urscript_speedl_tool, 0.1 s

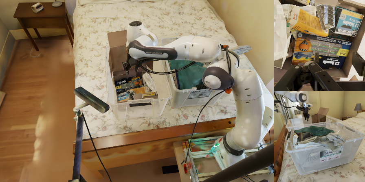R -30 911 788, -6 99 -10, -90 -10 -43, 57. Camera 1103, 0 82 57, 100 0 0

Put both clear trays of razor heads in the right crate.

speedl(in_tool([0.045, 0.015, 0.138, 0.01, 0.30, -0.04]), a=5)
rq_move(91)
